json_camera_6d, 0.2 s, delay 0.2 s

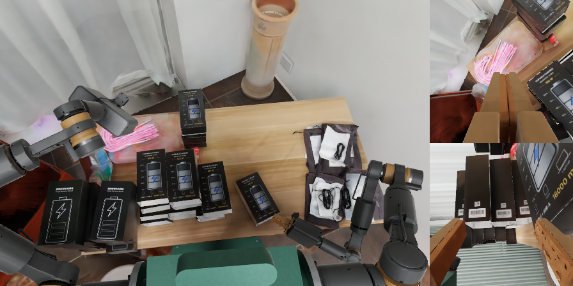R 222 274 1038, -86 -42 28, 5 48 87, 46. L -262 -84 797, 0 -9 100, 80 60 5, 0. Camera 1162, -1 -44 -90
{"right": {"position": [0.222, 0.274, 1.038], "rotation": [0.501, -0.768, 0.398, 0.046, 0.483, 0.874], "gripper": 0.046}, "left": {"position": [-0.262, -0.084, 0.797], "rotation": [0.604, -0.794, -0.073, 0.797, 0.602, 0.051], "gripper": 0.000}}

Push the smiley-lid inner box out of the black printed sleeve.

{"right": {"position": [0.228, 0.284, 1.040], "rotation": [0.494, -0.761, 0.421, 0.026, 0.496, 0.868], "gripper": 0.046}, "left": {"position": [-0.261, -0.083, 0.799], "rotation": [0.606, -0.792, -0.071, 0.795, 0.604, 0.050], "gripper": 0.000}}
